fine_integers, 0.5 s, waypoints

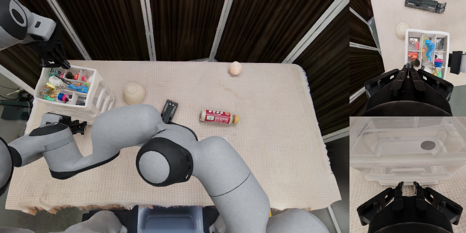R 432 401 34, 59 -12 -80, -21 -98 -1, 31. L 588 379 257, 0 -14 -99, -98 19 -2, 1. Camera 141 -28 843, 37 -1 -93, -2 -100 0
43178,40101,3396,29113,-3161,9739,3059,58812,37868,25679,19377,-23531,1578,144

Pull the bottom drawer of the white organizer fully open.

43630,40176,3076,29136,-2887,9599,3070,58064,37705,22761,19151,-23412,1413,0
